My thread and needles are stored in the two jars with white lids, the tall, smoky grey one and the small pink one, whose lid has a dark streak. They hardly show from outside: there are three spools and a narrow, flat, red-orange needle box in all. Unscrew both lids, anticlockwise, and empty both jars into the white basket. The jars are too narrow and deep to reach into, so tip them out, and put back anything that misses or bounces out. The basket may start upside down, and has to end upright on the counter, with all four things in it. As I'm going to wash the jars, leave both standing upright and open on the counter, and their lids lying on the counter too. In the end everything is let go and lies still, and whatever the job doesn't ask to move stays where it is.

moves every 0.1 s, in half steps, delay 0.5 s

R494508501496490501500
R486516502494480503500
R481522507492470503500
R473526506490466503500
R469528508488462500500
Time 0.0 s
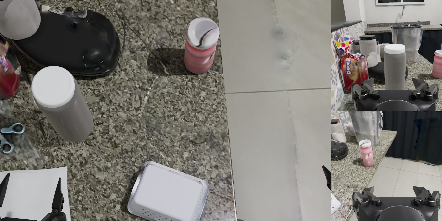C571 R582718304474559576594499533090e607650157 L447717297509528596600501490090e434664143

R463530507486462500500
R457530506486462498500
R447532503488462496500
R437534499489462492500e568474617
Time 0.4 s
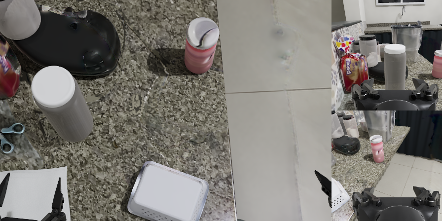C571 R577722304461562568588504547090e615649164 L447717297509528596600501490090e434664143

R432534496489464490500e563468626
R450522495491474493500
R450520495493478491500
R440524494494478487500
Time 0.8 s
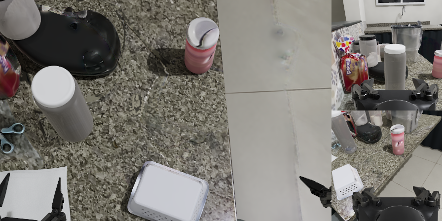C571 R569728304446568549573510568090e630647181 L447717297509528596600501490090e434664143

R429524488494476487500
R425520485494478485500
R428520484495480481500
R424520481497478481500
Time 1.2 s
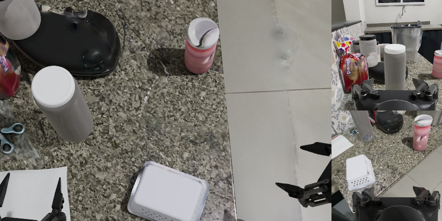C571 R559733303441574533559511580090e640642202 L447717297509528596600501490090e434664143

R448514483498482488500
R449518475496484485500
R438520479499490482500
R421518473499484480500
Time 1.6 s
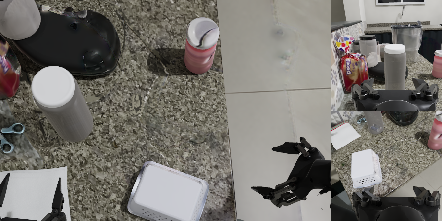C571 R546738303445580523550509586090e644634225 L447717297509528596600501490090e434664143

R443514474498486488500
R443512478500488488500
R438514481503494482500
R421512475503490482500e383498631
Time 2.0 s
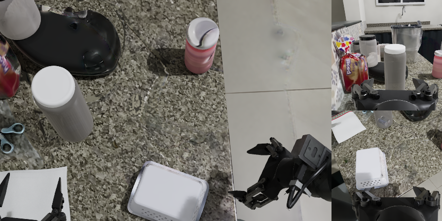C571 R536741302453586519545505589090e639622255 L447717297509528596600501490090e434664143

R437510475500490488500e397488599
R450506483502490488500
R459506490504494488500
R457506488503496490500
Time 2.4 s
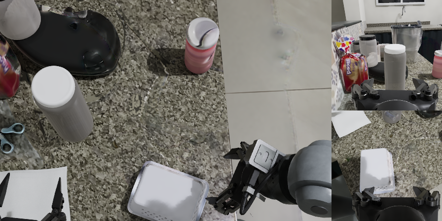C571 R525744299463591517541500591090e627619278 L447717297509528596600501490090e434664143

R465506489501496492500e419488547
R471506490501496494500e424478540
R482502499503496492500
R484504498501498494500
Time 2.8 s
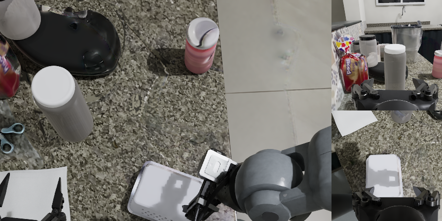C571 R515746296471594517537494593090e608619296 L447717297509528596600501490090e434664143

R482502499
R484502496501498496500e457488516
R486502496e451484515
R488502500503498496500
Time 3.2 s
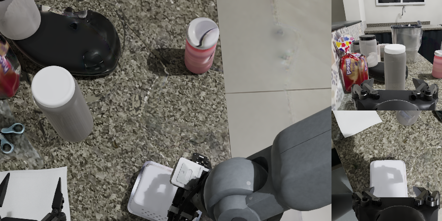C571 R509747294476596518536492593090e595618304 L447717297509528596600501490090e434664143

R496502501
hold
hold
hold
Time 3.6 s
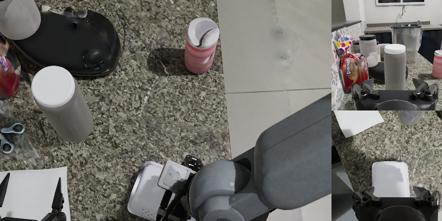C571 R506747293479596517535491593090e588617307 L447717297509528596600501490090e434664143

R498522502
R496538501
R501544496
R501532496
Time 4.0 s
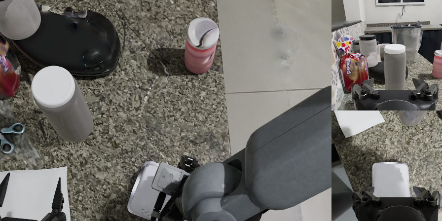C571 R505748293480596518535489593090e584617309 L447717297509528596600501490090e434664143

R502524498
R502520500
R504514499
R506508503
R505504509
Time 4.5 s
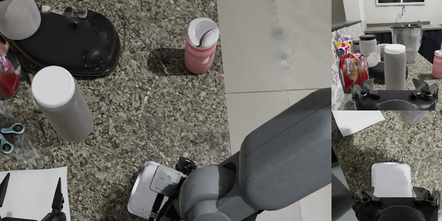C571 R504753294480596519535489593090e582621310 L447717297509528596600501490090e434664143

R507502511
R507502509498500500500
R505504507492500501500
R507504509490500503500
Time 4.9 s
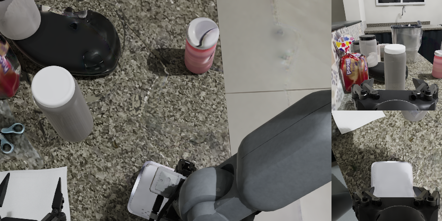C571 R504757294480596518535490593090e581623310 L447717297509528596600501490090e434664143

R506504515491500505500
R510508512489502505500e511482495
R513512508488502502500e505482497
R517514506492502499483
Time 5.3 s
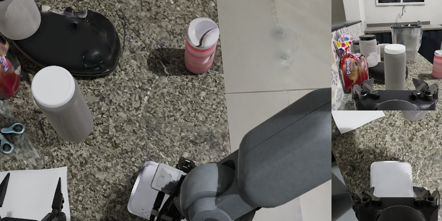C571 R504757294479597516534492594090e582622310 L447717297509528596600501490090e434664143

R500500500500500500483
R500500500500500500487
R501502496
R503502494
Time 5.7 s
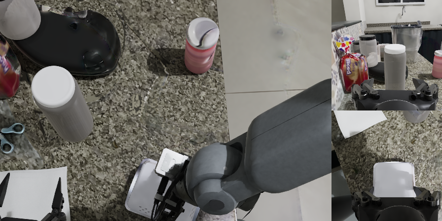C571 R502756296474596509534500594091e585620309 L447717297509528596600501490090e434664143

R503502496
R503502496
R503500496498500500514
R503498496498500500514
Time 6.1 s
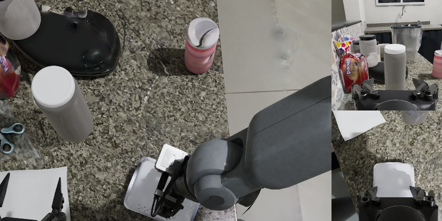C571 R502756296473596509534501594076e585619309 L447717297509528596600501490090e434664143

R506500499501500496511
R508500503
R506500501501502496500
R506500501501502494500e479488505
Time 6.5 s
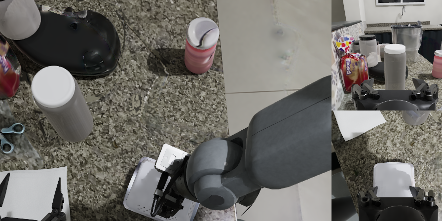C571 R501756296473596508534501594077e585619309 L447717297509528596600501490090e434664143

Re479488505
hold
hold
hold
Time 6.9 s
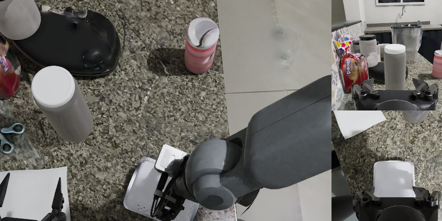C571 R503756296475597508534501594089e584618309 L447717297509528596600501490090e434664143

hold
hold
hold
hold
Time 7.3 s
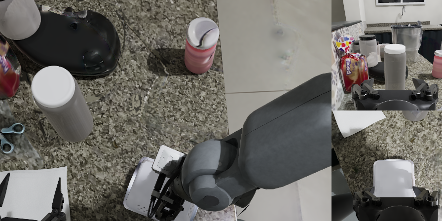C571 R503756296477597508535500594089e582617309 L447717297509528596600501490090e434664143

R498500502506500499500
R496500501510502497500
R495502489508500497500
R496504487506498497500
R498506488506498497500
R499508490
R503510492e508520501
R507510495e514518498
R508510497
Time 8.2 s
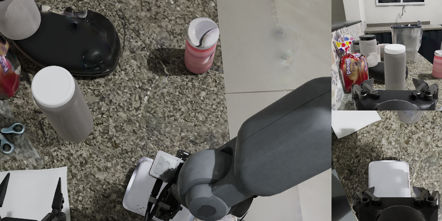C571 R503756298479596516536492593089e579618310 L447717297509528596600501490090e434664143

R510510497496500499500
R510512499494500499500
R510512499494502499500
R512510500494502499500
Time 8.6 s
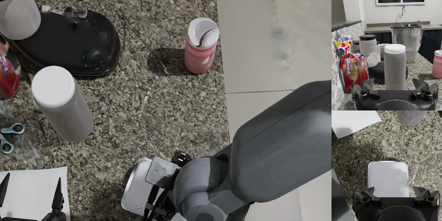C571 R502755298479596519535489593090e578619311 L447717297509528596600501490090e434664143

R512510500494500499500
R512510502494500499500
R512510502
R512510502494502499500
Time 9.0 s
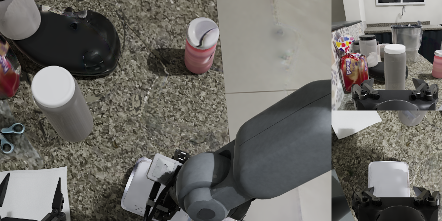C571 R502756298478596517535492593091e580620310 L447717297509528596600501490090e434664143

R512512502
R514512504494500499500e498490500
R512512502494500499500e496488499
R514510504
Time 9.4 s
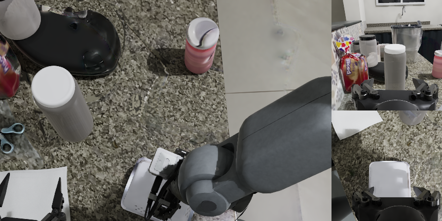C571 R502756298477596513535495594091e582619310 L447717297509528596600501490090e434664143

R514510504
R514510502
R514510502
R514510502
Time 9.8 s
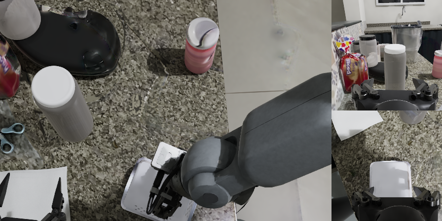C571 R502757298476597509535500594091e582618309 L447717297509528596600501490090e434664143

R514510502
R514510502
R514510502
R514510502
R514510502
R514510502
R514510502
R514510502
R514510502
R514510502
R512506502496500499500
R512502504
R512500504496502499500
R506500501494502499500
Re494488499
R498498502496500501500e492486501
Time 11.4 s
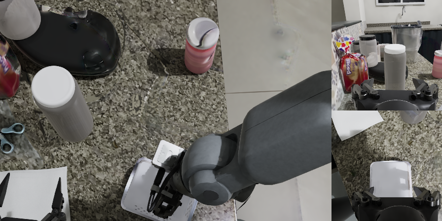C571 R502757298475597508535501594091e582617309 L447717297509528596600501490090e434664143

R496500497
R498500500
R497500494
R497500492
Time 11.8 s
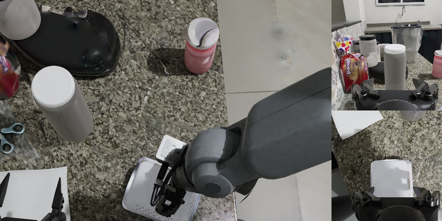C571 R503757298475597505535505593090e583616309 L447717297509528596600501490090e434664143

R496500487
R496500487
R495500489
R495500491
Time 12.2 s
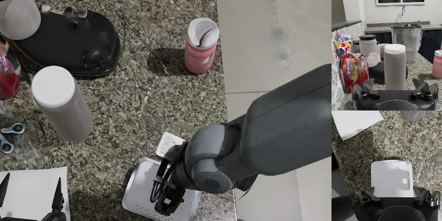C571 R502757298475597503535506593090e582615309 L447717297509528596600501490090e434664143

R497500494
R497498494
R497498495
R497498495
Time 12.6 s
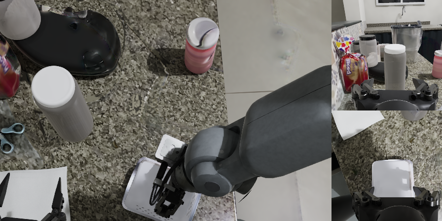C571 R502757297475597503535506593090e582615309 L447717297509528596600501490090e434664143

hold
hold
hold
hold
R500502500
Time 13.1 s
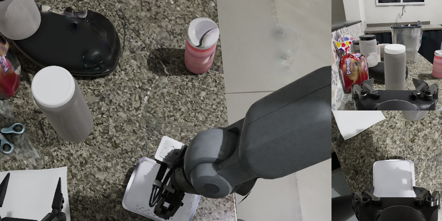C571 R502757296475597503535506593090e582616309 L447717297509528596600501490090e434664143

R500502500502500500500
hold
R500502498502500498500
hold
R498502498502498498500
hold
R500500500504500499500
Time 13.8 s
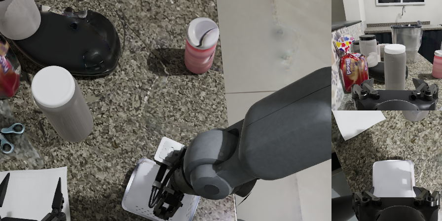C571 R502757296475597503535506593090e582616309 L447717297509528596600501490090e434664143

hold
R498502498504500499500
hold
hold
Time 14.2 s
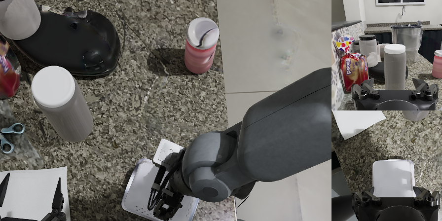C571 R502757296476597504535505594090e581616310 L447717297509528596600501490090e434664143

R502502500504500499500
R504504503
R502504500
R503504505
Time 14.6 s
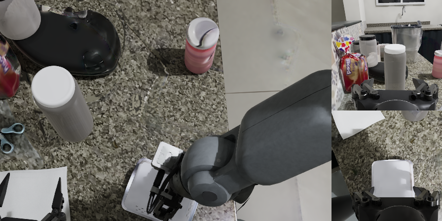C571 R502757296476597507535502594090e580616310 L447717297509528596600501490090e434664143

R503504506e508510499
R503504506e508510499
R501502506
R503502506
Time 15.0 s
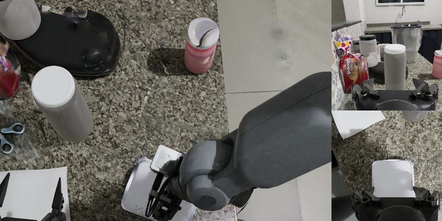C571 R502757296477597508535501594090e579617310 L447717297509528596600501490090e434664143

R503500506
R501500506
R501500504
hold
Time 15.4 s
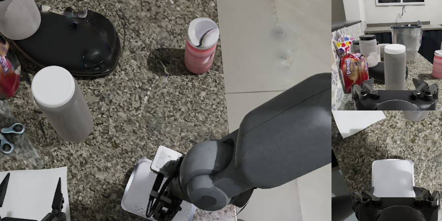C571 R502758296477597508535501594090e580618310 L447717297509528596600501490090e434664143

hold
hold
hold
R500500500500500500484
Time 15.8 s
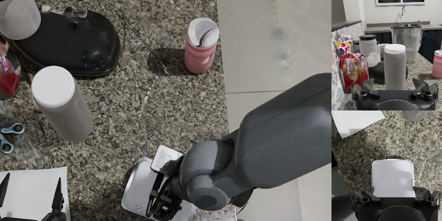C571 R502758296477597508535500594090e580618310 L447717297509528596600501490090e434664143

R500500500500500500484
R500500500500500500485
R500500500500500500485
R500500500500500500485
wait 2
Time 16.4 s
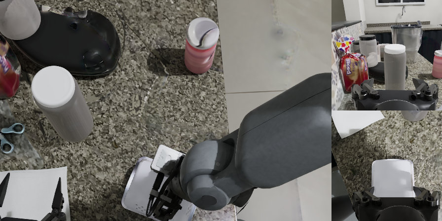C571 R502758297477597509535500594090e581618310 L447717297509528596600501490090e434664143

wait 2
R497472506505500505490 L502494498497508495500
R497442510509500507490 L503488496493516493500
R492428517518498517490 L501478496491522493500e424472509
R484428526527498526490 L503474494487526490500e417470515
R493444521527498526490 L505472495487528490500
R496456518525498524490 L504470499489528490500
R497462520525498524490 L506470501488528488500
R496466518523498525490e554528477 L506470503487528490500
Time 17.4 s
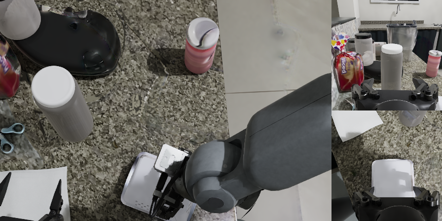C571 R501751299473595514535496594090e584615308 L448716297517531593598496483090e428662144

R498470514523500525490e552536477 L505470507489528490500
R500470514523500525490 L507470507490526488500
R499470508523498523490 L507468509487526490500
R500468512525500524490 L509468511487528490500
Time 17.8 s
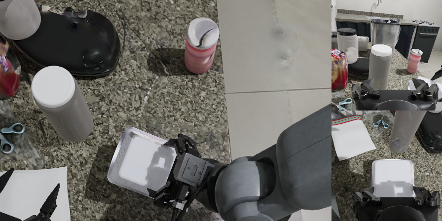C571 R498740305455583532534483592090e594613304 L450711296539537584592484465090e413658148

R499468508525500526490 L508466515490528488500
R503468508523500523490 L508468515490526488500e418474581
R503466506523498523490 L512466518488526488460e414458591
R501462508525498526490e529548480 L514468516487528490460
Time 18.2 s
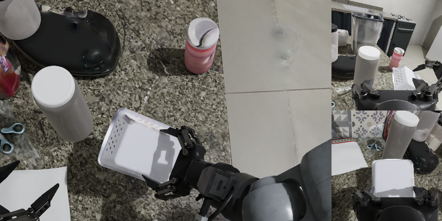C571 R496731310440565546537472589090e603619300 L453705296559540571581471449090e399658158

R503466506525500524490e527552480 L514466518487528490461
R505462509525500524490 L515464520488526488480
R501458506525498526490 L519464523488526488491e441428617
R501458506525500526490 L519466523486526488500e450410626
